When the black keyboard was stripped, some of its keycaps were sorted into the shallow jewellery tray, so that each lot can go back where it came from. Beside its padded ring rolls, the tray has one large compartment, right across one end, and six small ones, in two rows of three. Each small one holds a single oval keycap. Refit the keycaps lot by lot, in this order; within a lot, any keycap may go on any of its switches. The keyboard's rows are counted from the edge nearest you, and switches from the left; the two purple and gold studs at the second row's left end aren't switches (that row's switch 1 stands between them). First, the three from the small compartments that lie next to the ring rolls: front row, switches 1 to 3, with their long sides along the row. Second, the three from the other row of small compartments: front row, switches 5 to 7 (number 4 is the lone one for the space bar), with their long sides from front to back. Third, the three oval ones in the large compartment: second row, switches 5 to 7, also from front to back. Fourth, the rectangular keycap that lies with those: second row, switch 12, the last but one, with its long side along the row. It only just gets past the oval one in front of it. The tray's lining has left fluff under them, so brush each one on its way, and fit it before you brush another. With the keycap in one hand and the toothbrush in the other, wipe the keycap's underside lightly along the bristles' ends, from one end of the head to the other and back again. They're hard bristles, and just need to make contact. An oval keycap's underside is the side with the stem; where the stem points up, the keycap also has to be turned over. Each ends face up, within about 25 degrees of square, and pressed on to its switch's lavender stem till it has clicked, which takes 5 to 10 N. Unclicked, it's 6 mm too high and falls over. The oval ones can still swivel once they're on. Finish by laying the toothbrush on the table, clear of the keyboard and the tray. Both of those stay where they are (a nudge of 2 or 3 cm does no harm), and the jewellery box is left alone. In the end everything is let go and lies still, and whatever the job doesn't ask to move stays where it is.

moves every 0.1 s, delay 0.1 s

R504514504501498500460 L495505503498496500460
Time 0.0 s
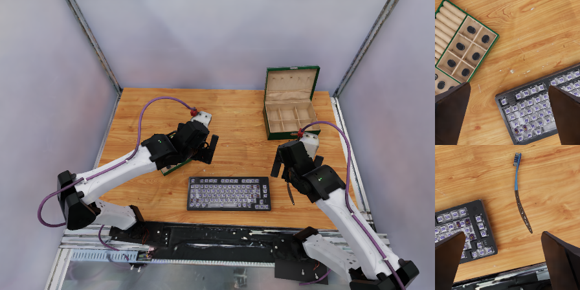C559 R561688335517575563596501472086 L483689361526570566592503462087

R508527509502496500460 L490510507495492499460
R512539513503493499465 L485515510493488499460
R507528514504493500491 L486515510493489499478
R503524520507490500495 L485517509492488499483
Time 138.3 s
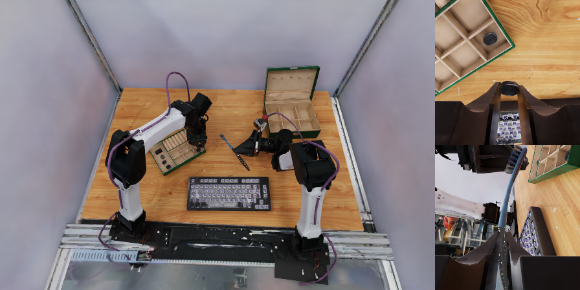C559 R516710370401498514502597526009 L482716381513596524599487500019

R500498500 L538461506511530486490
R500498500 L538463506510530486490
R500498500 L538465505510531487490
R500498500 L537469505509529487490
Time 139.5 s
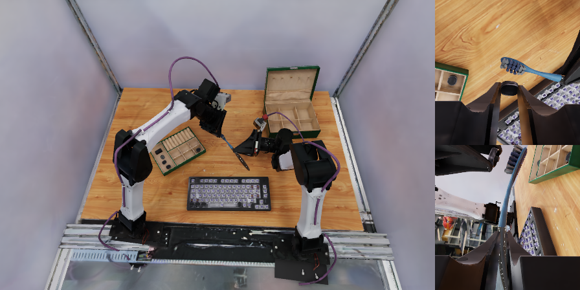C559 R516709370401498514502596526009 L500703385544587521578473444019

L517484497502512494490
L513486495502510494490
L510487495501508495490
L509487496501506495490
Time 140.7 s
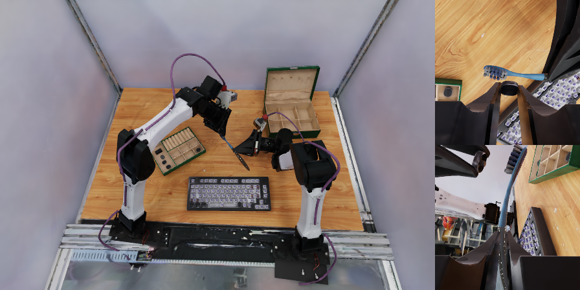C559 R516709370401498514502596526009 L505699384551584516569470434019

L500497501
L500497501
L500497501
L500497501
L500497501
L500497501
L500497501
L500498501
L499498501
L500503501502503499490
L500507502502506499490
L500510501502508498490
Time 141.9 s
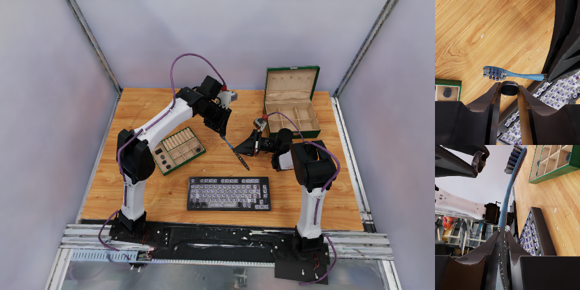C559 R516709370401498514502596526009 L505699384552584516569470434019

L499514499501509499490
L498514497500508500490
L498514498499505500490
L498515499498504501490
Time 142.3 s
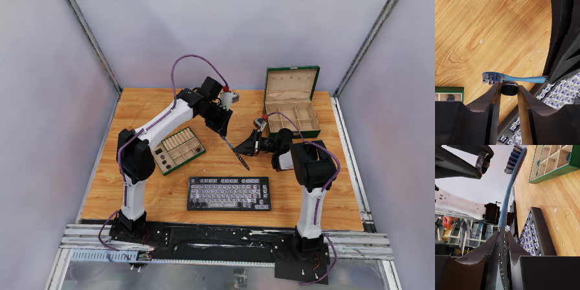C559 R516709370401498514502596526009 L506700384555583515564471429019

L497518499497502502490
L496518498496502502490
L496518499496501502490
L496518499496501502490
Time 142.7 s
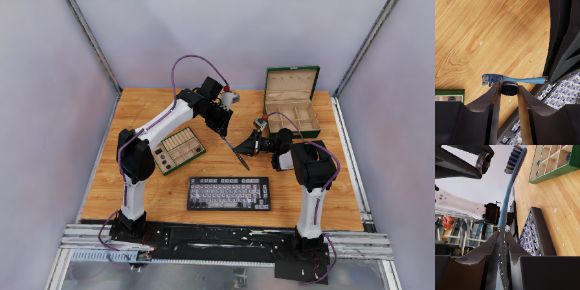C559 R516709370401498514502596526009 L506700384555582514562471427019

L496518499496501502490
L496518499496501502490
L496518499496501502490
L496517499496501502490
L497514500497500502490
L497511502
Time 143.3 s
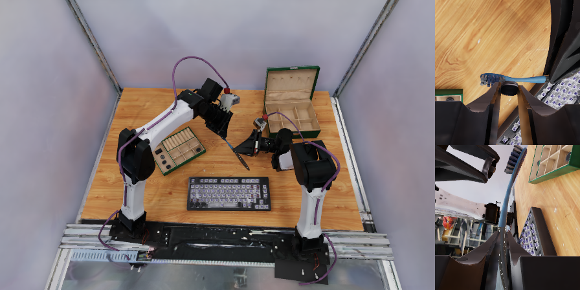C559 R516709370401498514502596526009 L506702383555583512561470427019

L498507501
L499503501
hold
hold
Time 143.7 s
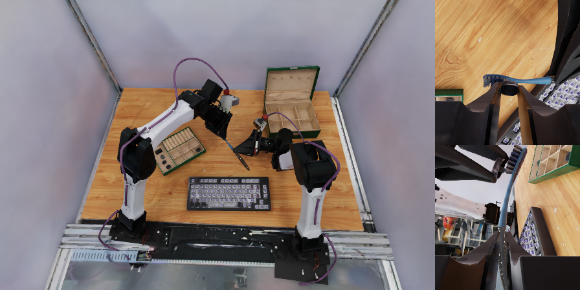C559 R516709370401498514502597526009 L506704384554583511562469428019

L500501500
L500502500
L499502502504506502490
L497503504508511503490
L496503505511516503490
L496503506513519504490
L496503507514520504490
